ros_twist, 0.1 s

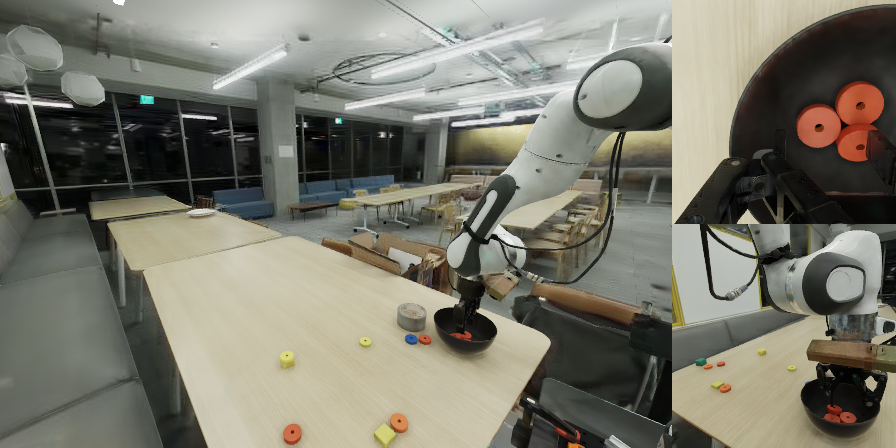R 415 -222 42, 0 -1 -100, 2 100 -1, 59. Camera 168 558 547, 70 -68 -24, -70 -72 -1

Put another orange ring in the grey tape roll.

twist: {linear: {x: -0.005, y: 0.092, z: 0.130}, angular: {x: 0.03, y: -0.01, z: 0.36}}
gripper: {position: 0.060}
